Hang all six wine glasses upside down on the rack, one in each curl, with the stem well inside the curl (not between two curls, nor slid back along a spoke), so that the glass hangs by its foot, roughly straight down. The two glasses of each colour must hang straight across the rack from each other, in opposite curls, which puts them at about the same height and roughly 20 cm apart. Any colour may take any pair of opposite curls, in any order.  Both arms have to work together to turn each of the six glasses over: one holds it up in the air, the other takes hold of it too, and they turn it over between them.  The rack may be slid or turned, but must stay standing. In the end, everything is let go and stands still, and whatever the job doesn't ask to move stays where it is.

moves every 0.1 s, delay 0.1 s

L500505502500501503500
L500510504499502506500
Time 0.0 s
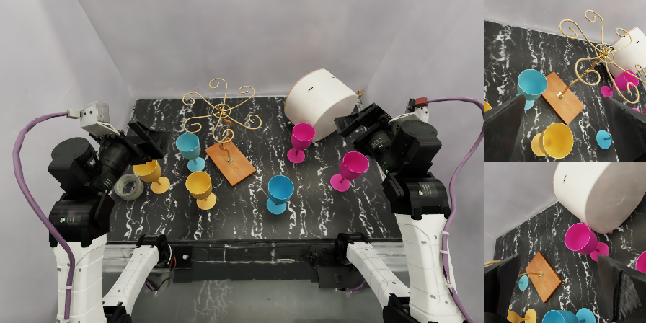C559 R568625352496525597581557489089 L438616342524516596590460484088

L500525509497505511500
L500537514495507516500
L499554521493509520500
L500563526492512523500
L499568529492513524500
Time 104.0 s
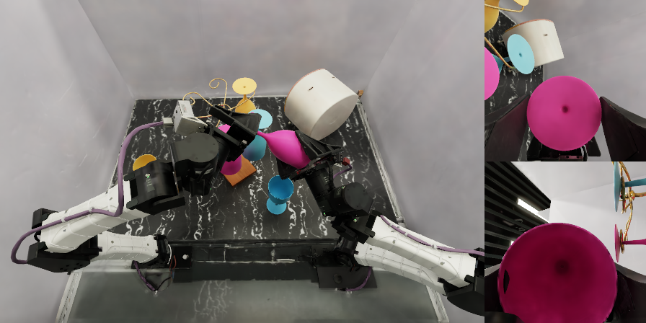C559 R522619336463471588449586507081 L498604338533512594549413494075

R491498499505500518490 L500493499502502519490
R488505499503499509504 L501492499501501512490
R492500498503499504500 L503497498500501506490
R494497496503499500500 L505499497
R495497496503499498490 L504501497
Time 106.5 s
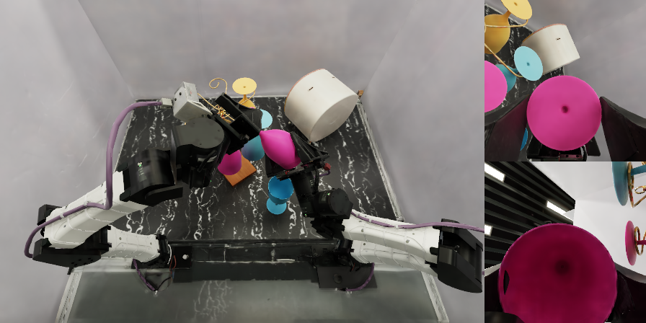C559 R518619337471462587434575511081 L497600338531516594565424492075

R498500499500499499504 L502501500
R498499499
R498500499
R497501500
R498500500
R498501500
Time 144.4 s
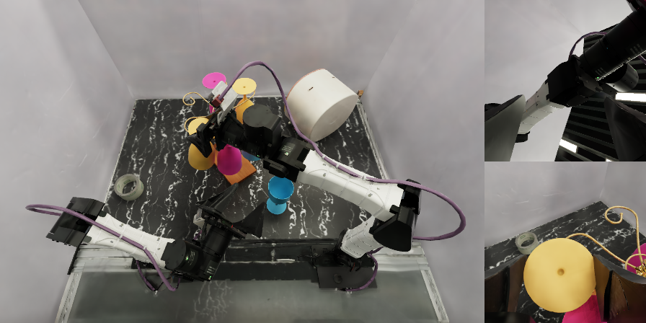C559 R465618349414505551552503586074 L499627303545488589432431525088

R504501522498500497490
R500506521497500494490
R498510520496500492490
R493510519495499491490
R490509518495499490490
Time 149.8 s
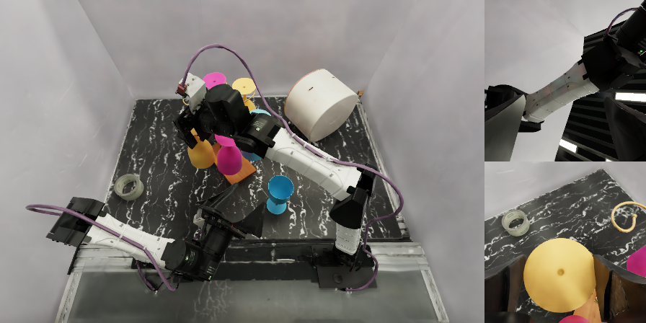C559 R454627357418530549551499586074 L499627303545488589432431525088

R503496499500500501516
R503496498500500501516
R503496498500501501514
R503496498
R503496499
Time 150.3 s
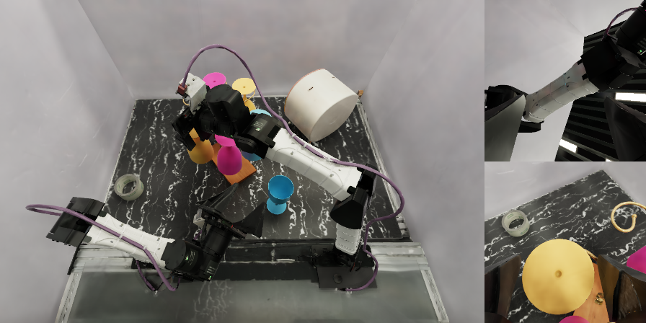C559 R454627357418529549551499586088 L499627303545488589432431525088

R503496499
R503496498
R503496498
R503496498
R503492497499500499500
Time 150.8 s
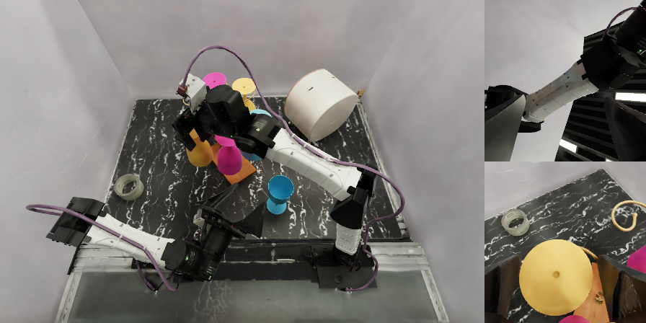C559 R454627357418530549551499586088 L499627303545488589432431525088

R504489497498500498500
R505477497
R505469499500501499500
R520475494500503498500
R535490490499504496500
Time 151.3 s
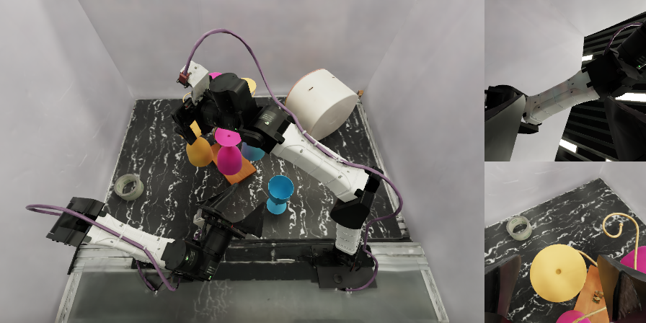C559 R457615355417526550551499586088 L499627303545488589432431525088

R552510482496505491500
R565508475496504491500
R573506471497505492500
R575513470497505492500
R572528470496505490500
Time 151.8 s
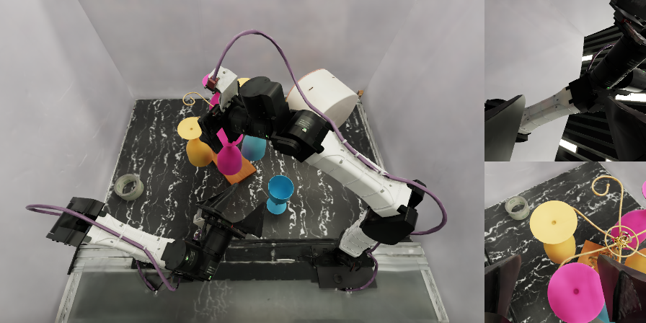C559 R477616346421533551554499584088 L499627303545488589432431525088

R568539472495505488500
R564547474494505488500
R562551475493505488500
R561555476493506489500
R559556476493506489500
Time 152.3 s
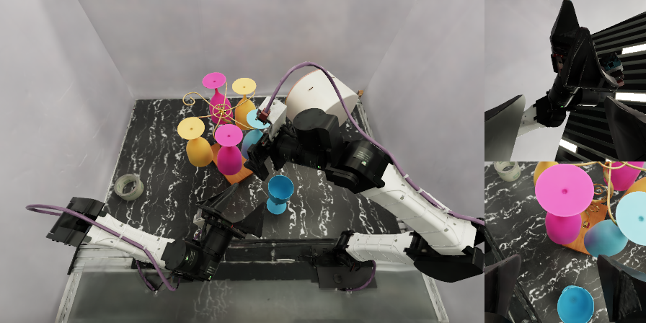C559 R504628333427543553558499581088 L499627303545488589432431525088

R555559477493505490500
R552560478493506490500
R545565482494505492500
R538568484494504493500
R528570490495504495500
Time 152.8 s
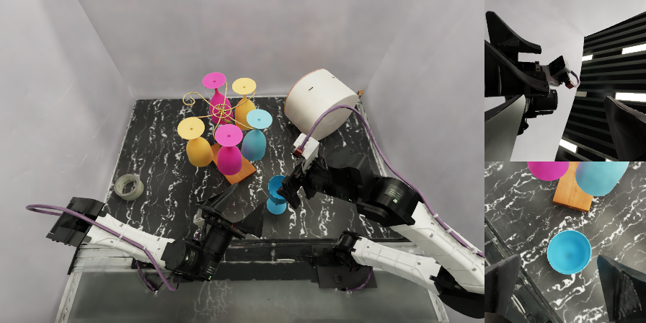C559 R526649322434551555563499577088 L499627303545488589432431525088

R517566494496503496500
R507551498497501497500
R503537500497500498500
R499516503
R497505503
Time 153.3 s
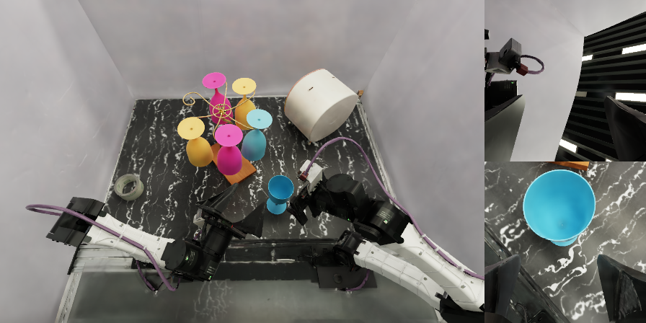C559 R535672319440558555567499574088 L499627303545488589432431525088

R495501503
R495501502
R496502502
R497503501
R497503501
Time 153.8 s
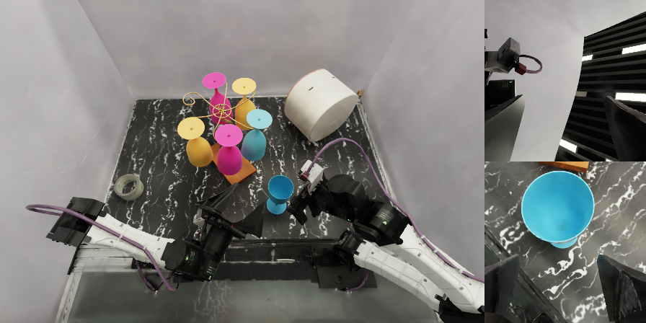C559 R535672319439556556567500574088 L499627303545488589432431525088

R498503501
R499503501
hold
hold
hold
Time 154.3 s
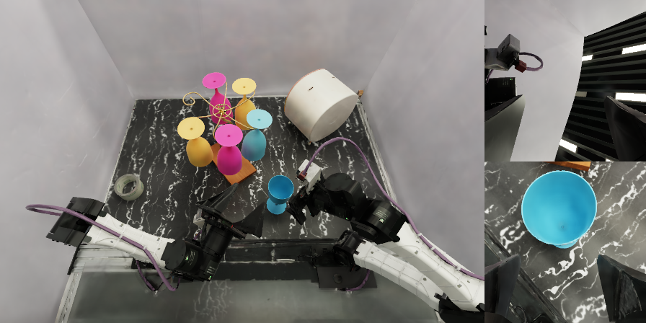C559 R534673320439558554566500575088 L499627303545488589432431525088

hold
R496503504
R491506508500501499500
R485510513501501500500
R480513516
R478514518
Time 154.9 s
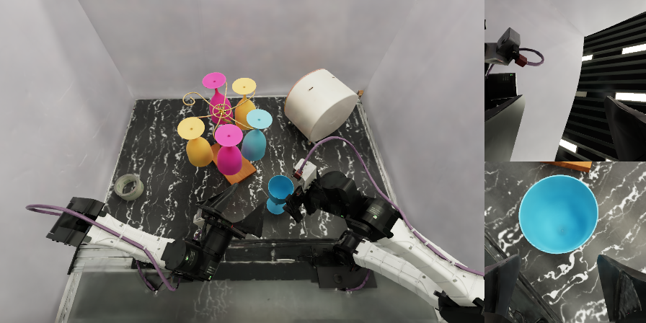C559 R532675322439559554566500575088 L499627303545488589432431525088

R478512519503502502500
R479511519504502502500
R481510518503502502500
R483509516503502502500
R485508515502502502500
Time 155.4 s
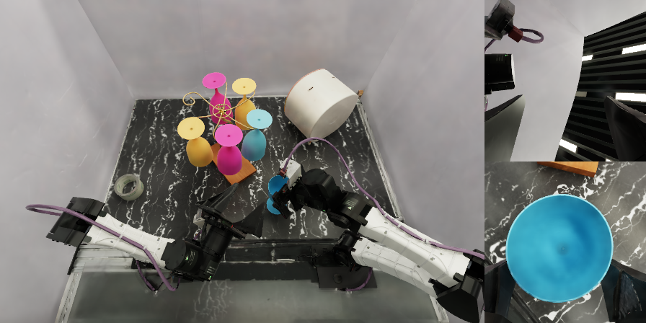C559 R525682327440560552565499576088 L499627303545488589432431525088

R489509511501502501500
R493507508501502500500
R496498506502502502500
R498492504502502504500
R499491502502502504485
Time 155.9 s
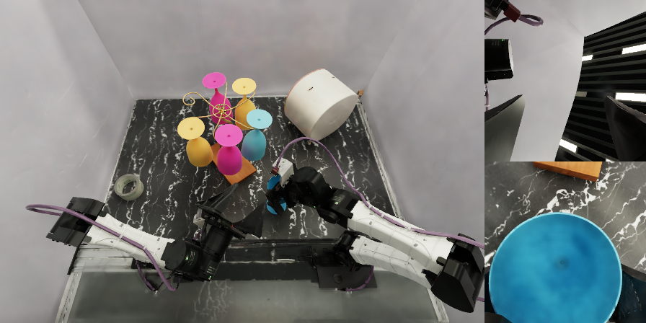C559 R521687330440561552565499576088 L499627303545488589432431525088

R499492500502501503485
R500494500501502502489
R500496500500502502495
R500497500500501501495
R500497500500501501495
R500497500500501501505
R500497500
R503494498499501500500
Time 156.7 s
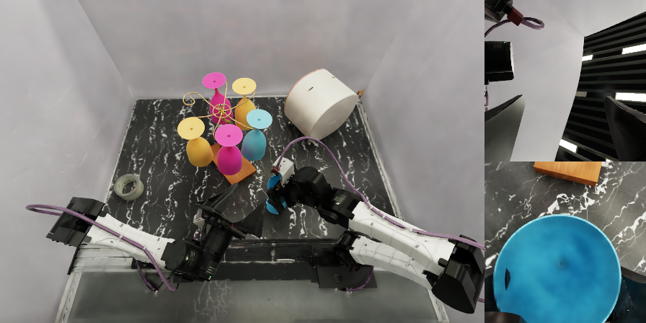C559 R521686330439560553565499576079 L499627303545488589432431525088

R505491496498501498500
R506479496497502497500
R505465498497503498500
R504453500495510504500
R506451499493517508500
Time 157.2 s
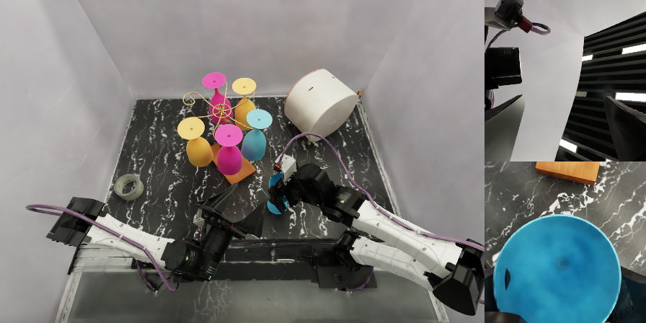C559 R522682329440561552567501575079 L499627303545488589432431525088

R509447495489524512500
R512441494486529515500
R511432493485530519500
R512428493486531521500
R513430492486531522500
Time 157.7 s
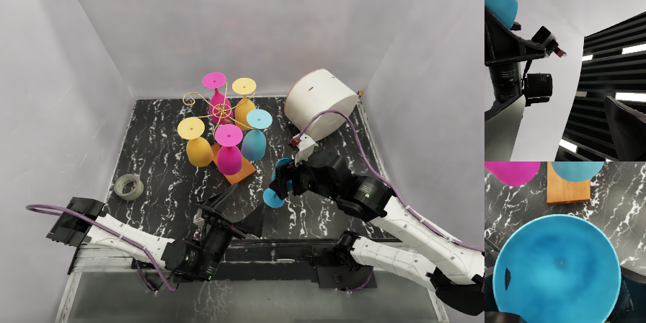C559 R522654329444554562581523553079 L499627303545488589432431525088

R512433492485530522500
R511437496485530522500
R511438498486530523500
R506443502486529523500 L503497502503501501500
R504444504487529523500 L506495503505501503500
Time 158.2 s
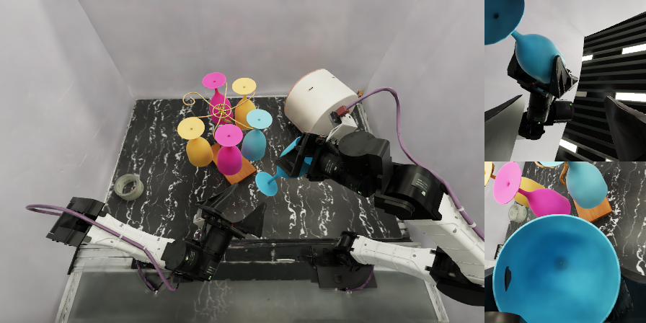C559 R524623326448544573579557523079 L499627303545488589432431525088

R500449508490526522500 L508489512509500506500
R495456511492524520500 L510484520513499508500
R494472511494518513500 L509480529514497508500
R494482509496512507500 L507475531514497507500
R498493507498508502500 L504475525510498504500
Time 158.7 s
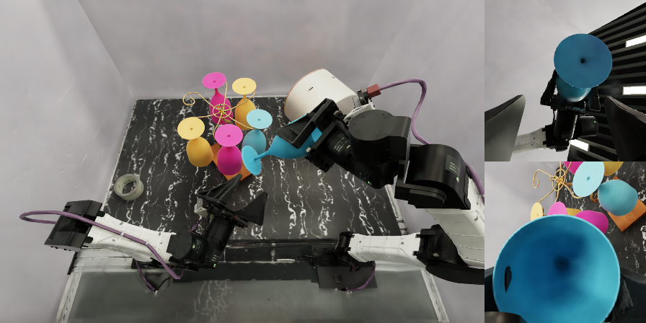C559 R520603327454538580562578499079 L500626311542483589436425515088

R501499504499505499500 L500476519507498501500
R505500502500503499500 L500480509504500499500
R504499502 L500483504503500499500
R503500501 L500484501
R502500501 L500484501
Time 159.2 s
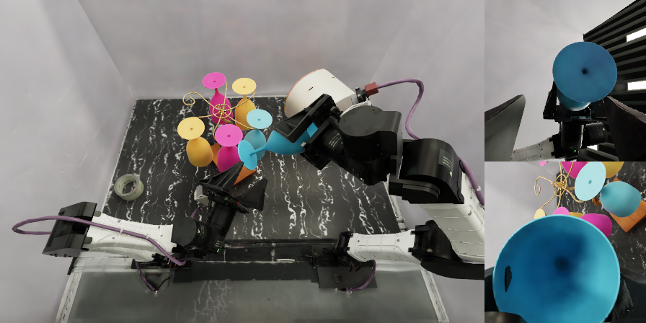C559 R519603329457539582561579495079 L500624317540479589439421509088

R502500501 L500485501
R502499501 L499485501502501497500
R501499501 L499487501
L499492501
R500501502 L499496500
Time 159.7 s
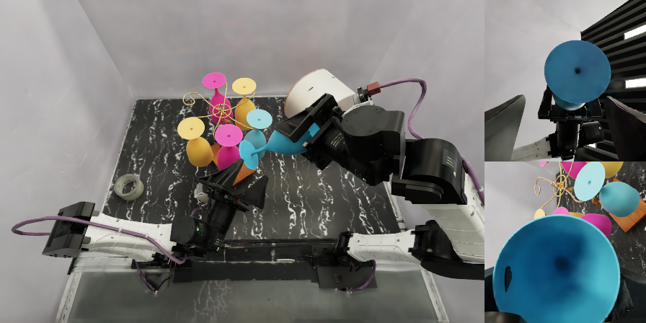C559 R520602328457539582561579495079 L500621317540477589438422508088

R499502502
hold
hold
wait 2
R503501502502503501500
R506501503504505502500
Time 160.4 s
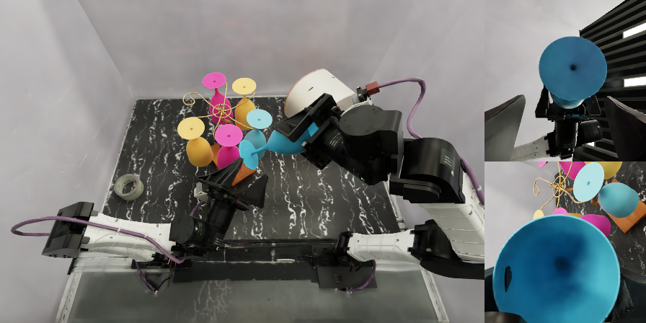C559 R520603329458539582562578494079 L500620317540476589437423508088

R505506502505505501500
R502508500504504501500
R499504501503502501500 L502501502
R496501503502502500500 L504501504500502500500
R495499503 L505502509
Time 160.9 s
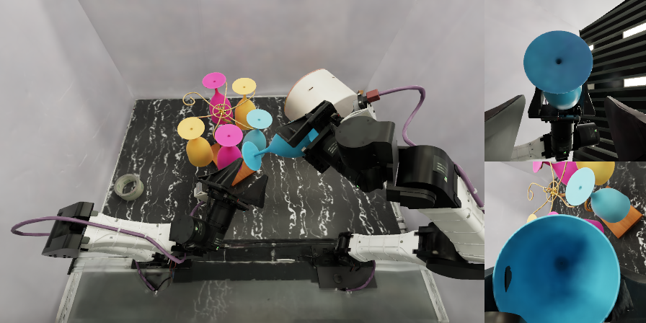C559 R521606329462537585564577495079 L500620317540476589437423507088

R495500502 L506502513501503499500
R496499501 L505501516501503498500
R497498500 L505501516501504498500
R498497500 L505502515500504498500
R498497500 L506503514500505499500
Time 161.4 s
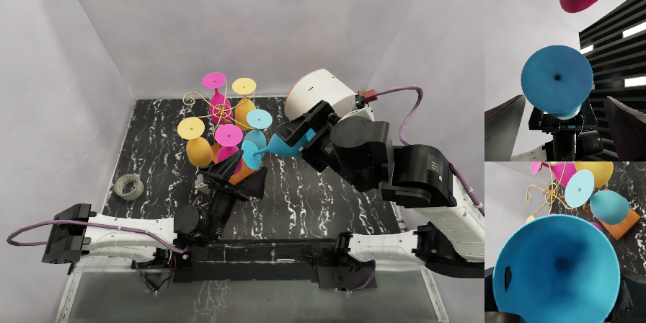C559 R521606330464537585565576494079 L500621324540475588438422506088

R498497500 L505502514500505499500
R498498500 L504502514500504499500
R498498500 L501501513500503498500
L500500511500502498500
L500499506
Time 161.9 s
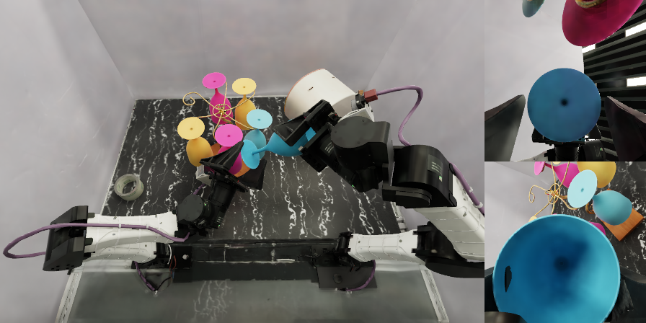C559 R520605330463536586563577495079 L500622330541475587438421506088

L500499502
L501499500499501498468
L500499500499500498468
L499498500500500497476
L500498500500500498482
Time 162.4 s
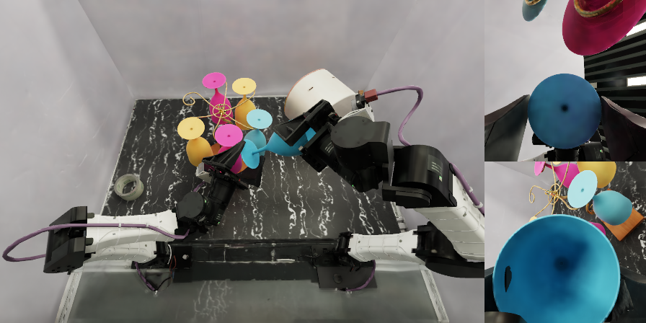C559 R520605330463536586563577495079 L501622331542475587439421507075

L499498500500500498482
L499498500500500498482
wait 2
R498496500500499507500 L501502500500500505490
R497492501501499513500 L503506500500500512490
R496492500502498521500 L500507500500500520490
R494489499503497528500 L498507499500501527490
R492489498504496532500 L495504498501501532490
R492487498504496534500 L493503498501501534490
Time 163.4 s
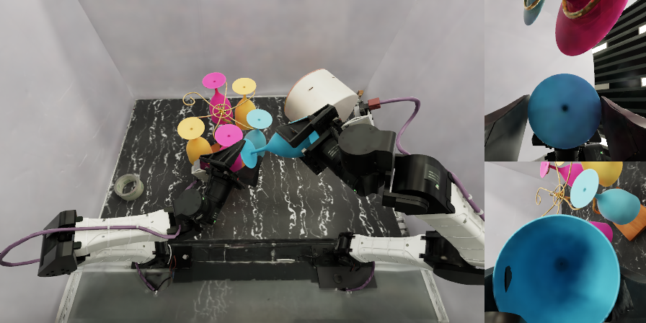C559 R521607330460530586553585495079 L499621331544480587449414506075

R492488498504496535500 L493502498501501534490
R493488498504496535500 L493502498501501534490
R493489498505497535500 L492502498501501533490
R493488499505497535500 L492501498501501533490
R493488498505496535500 L494504499500501533490
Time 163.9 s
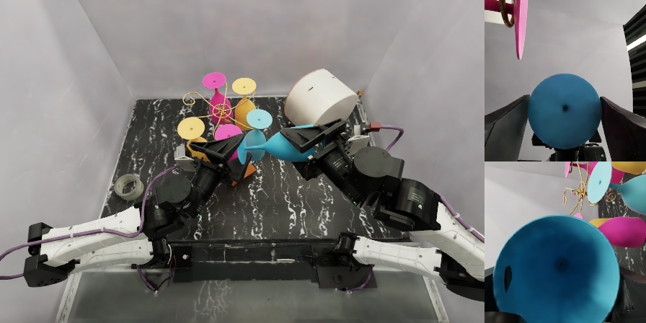C559 R521610329452514587526597498079 L495616331548491587477403503075

R494485497506496536500 L496506500500501534490
R495484497506496536500 L496506501500501534490
R497484497506497536500 L496505501500500533490
R495485497506497536500 L494503500500500532490
R495487498505498536500 L494503499500500532490
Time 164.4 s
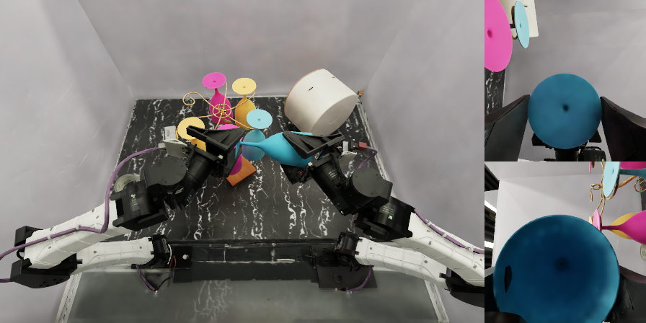C559 R518613330450493587489599501079 L492610332548506588514401499075

R496487498505498536500 L495503498500500532490
R497487498506498536500 L497503497500501532490
R498487498506498536500 L496502498500500532490
R500488498506498536500 L496502499500500531490
R498491497505498533500 L499502498500500528490
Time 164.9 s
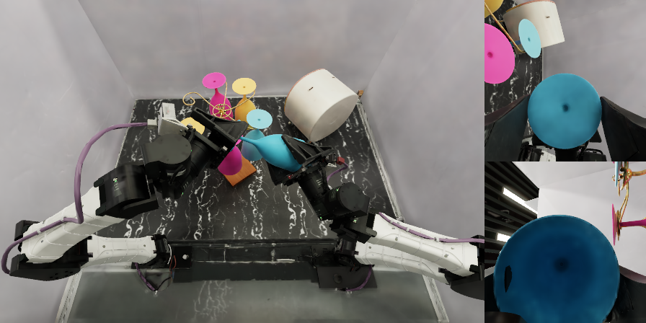C559 R515616331456475586456590504079 L491604332543519588546411497075

R498495497505498529500 L501502498499500525490
R494500497504498519500 L506502498499500518490
R492506498503498510500 L509499497499501511490
R494502497503498504500 L507500496498501503490
R496498496503498500500 L505499495
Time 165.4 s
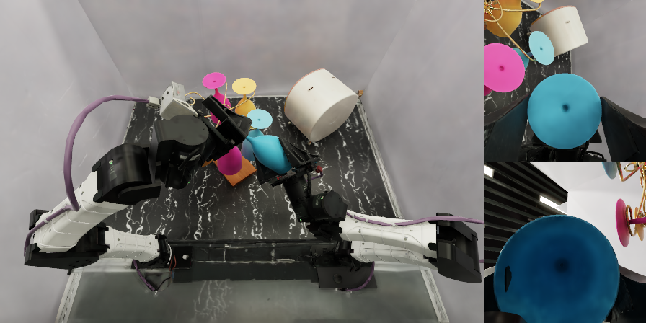C559 R511619333464464586434575504079 L491601334536528589567426496075

R497498496502498498500 L505500495498501496490
R497498496502498498500 L505500495498501496490
R497498496502498498500 L505501495498501496490
R497498496502498498500 L505500495498501496490
R497498497502498498500 L505500495498501496490
R497498497503498498500 L505500496498501496490
R497498497503498498500 L505500496498501496490
R497498497502498498500 L505500496498501496490
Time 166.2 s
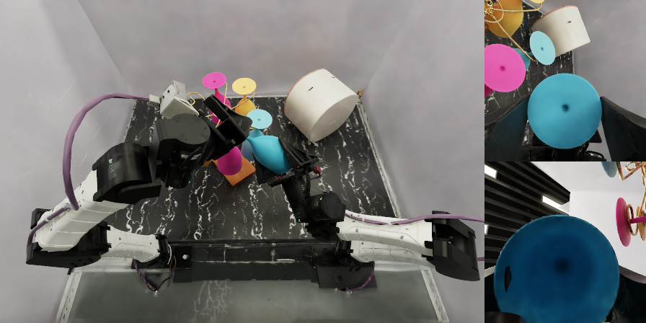C559 R511619332465463586433574504079 L491601333536528589568427496075

R497498497502498498500 L505500496498502496490
R497499497502498498500 L505501497498502496490
R498499498 L505501498498501497490
R498500498 L506501499498501497490
R498500498 L506501499498501497490
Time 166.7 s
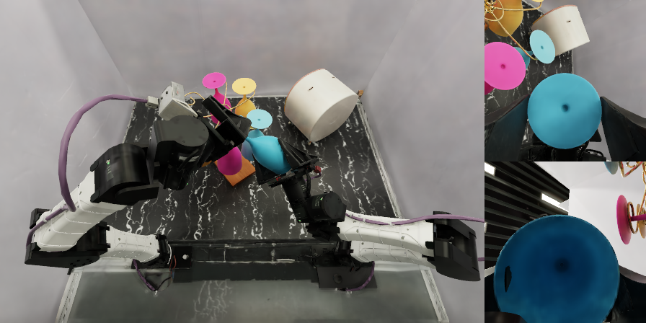C559 R510619332463463585434575504079 L490601332536528589568426496075

R498500498 L506501500499501497490
R498500499 L506501500499501497490
L506501500499501498490
L507501500
L507501500
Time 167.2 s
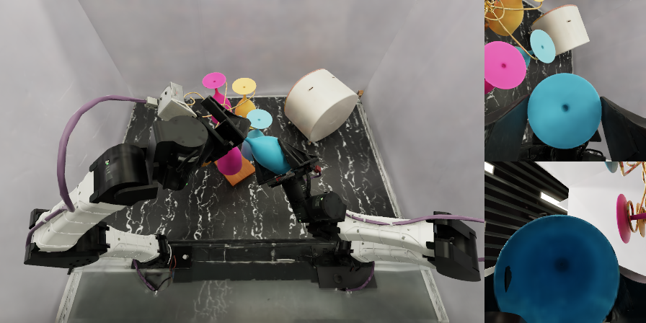C559 R510619332463463585434575504079 L490601332536528589567426496075

L507501500
L507501500
L507501500
R499500500500500500514 L503501500
R500499500500500500510 L500501500500500500490
R499501500500500500508
R497506503 L497500501503500505490
R502510502498499499500 L497500502503501506490
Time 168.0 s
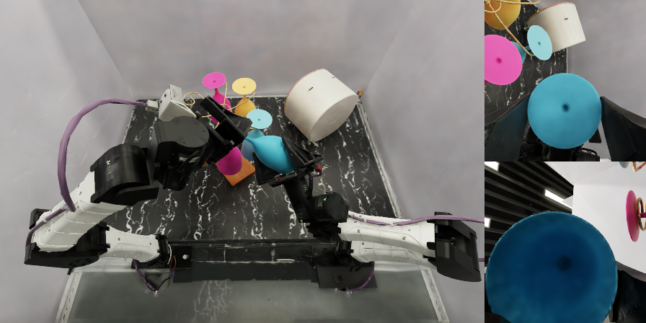C559 R511617331464460584433574506089 L491601332537529588563422499075

R507514501498498499500 L497500502503501507490
R515524500497498499500 L497500502504501507490
R523534500496498498500 L495500502504501508490
R529545505494501497500 L491497502505500508490
R532551509492504496500 L486494504506498507490
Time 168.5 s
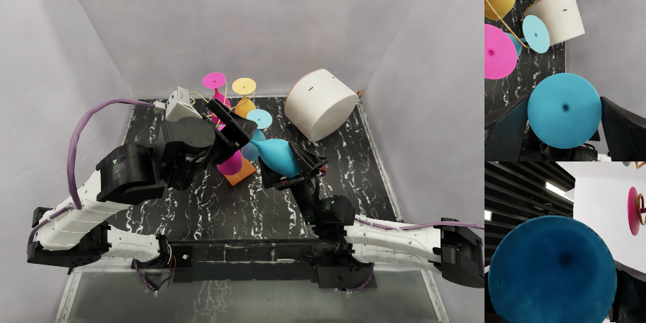C559 R515618329461457581432573507089 L494603331540531586562421500075

R531549514488510497500 L484494506507496507490
R529545516484515498500 L485494505506496506490
R528538519479522499500 L481498502505498509490
R531534522475529500500 L479503498504501513490
R527531520475529500500 L472511490502507521490
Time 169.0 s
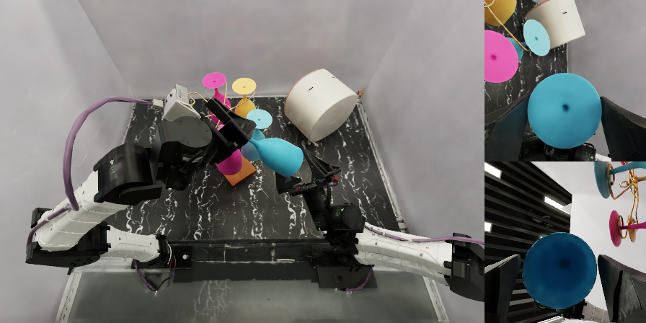C559 R526629330467464587434575506089 L493601331540529587564423496075

R527525518476529501500 L465520484501511528490
R523516514482524502500 L453525479500515536490
R516512510487518502500 L444528474500518542490
R513512509491513501500 L439526480501518545490
R512510507493510501500 L437525488503516547490
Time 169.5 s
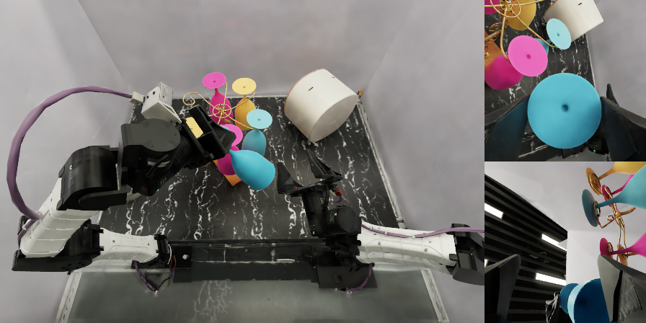C559 R529634332484481597436576505089 L479602326542535584580441485075

R512507506495508502500 L440526498503515549490
R511505505495508502500 L445525504503514550490
R510505505496507502500 L449521513502513549490
R511505505496507502500 L453518520501512547490
R509504504496506502500 L458513535502509543490
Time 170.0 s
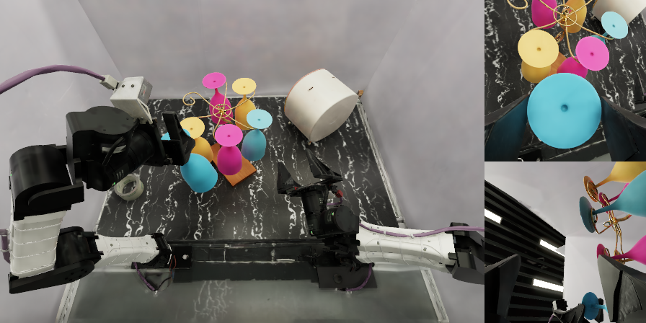C559 R529635333487483598437577505089 L459602327532543584594478475075

R508503503497505502500 L465510548504507539490
R505502502498504501500 L475510562506505533490
R503502501 L483508572510504526490
L494511574511504515490
L501512573512503506490
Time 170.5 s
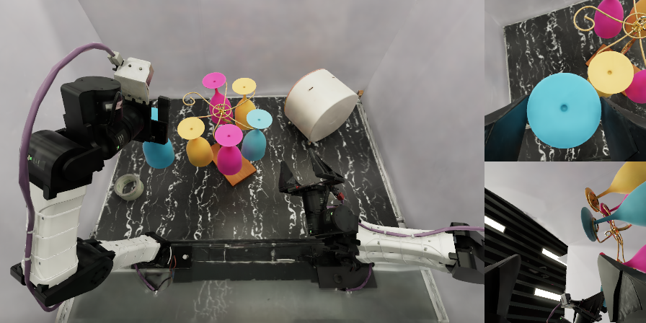C559 R532636334493486599436576506089 L440605347507544590596521482075

L510515567511503497490
L515517561511502491490
L518520548507502490490
L518523537503502491490
L518519525499503495490
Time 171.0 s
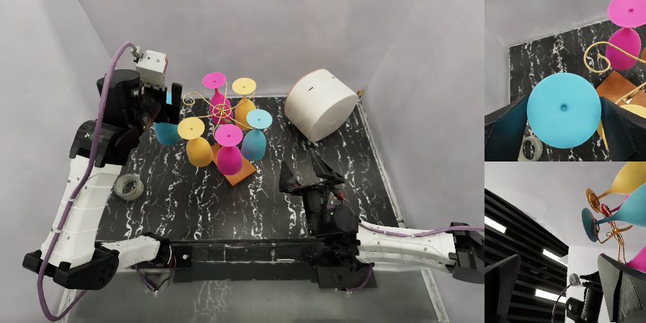C559 R532636334493486599435576506089 L442612368507534594597520486075

L518517517497504498490
R498501500 L515515511496504500490
R498501500 L511514507496503500490
R498501500 L508512504496503500490
R498502500 L506512504496502500490
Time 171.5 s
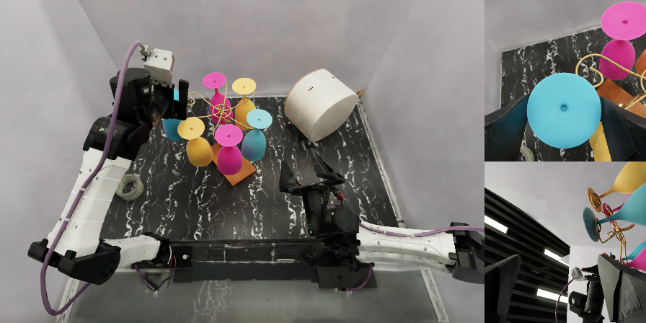C559 R532635334494486599434575507089 L445614373508533594597518485075

R498501500 L505513504496503500490
R498501500 L505513504496502501490
L505512503496502501490
L504511502496502501490
L503508501497502500490
L502505499
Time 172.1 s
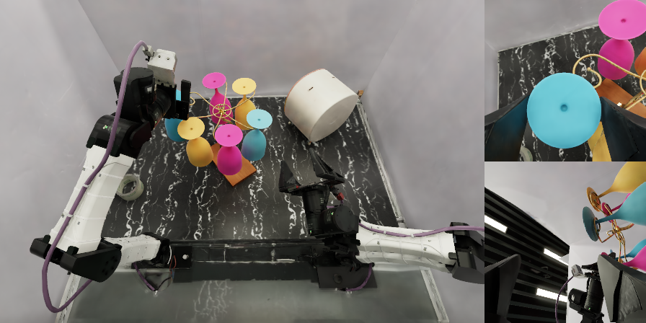C559 R532635334493486599435575506089 L446616374510535593597517484075

L500503498
L499502498
L498502498
L498501498
L498501499
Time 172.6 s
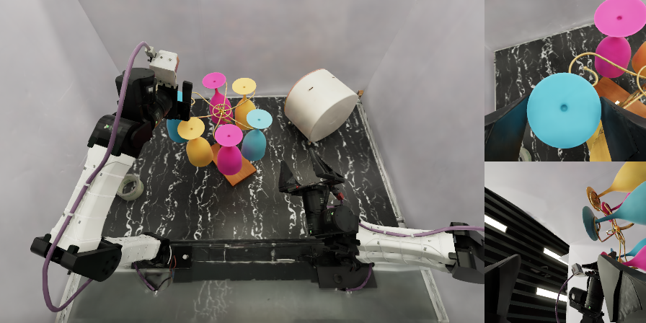C559 R532635334493486599435575506089 L447617374511536593597517482075

hold
hold
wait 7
L502499499499499501490
L504500499498499501490
L511500502
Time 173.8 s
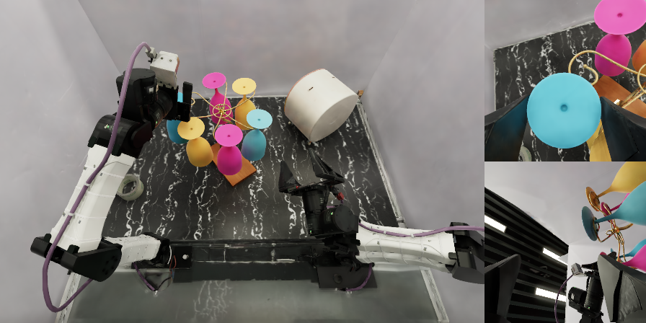C559 R532636334493486599435576506089 L447618373511537592597517481075

L518498506498500502490
L523494509501500502490
L524491510503500501490
L521495508501499501490
L519495507500498501490
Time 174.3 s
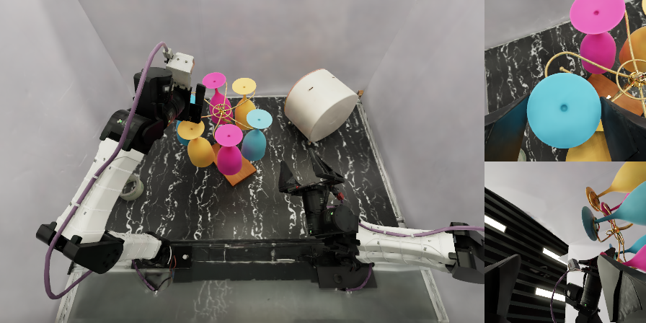C559 R532636334493486599435576506089 L456620374515541590595518476075

L517495511499498501490
L516499512496498501490
L509500517494498500490
L504501521493497500490
L500500523493497500490
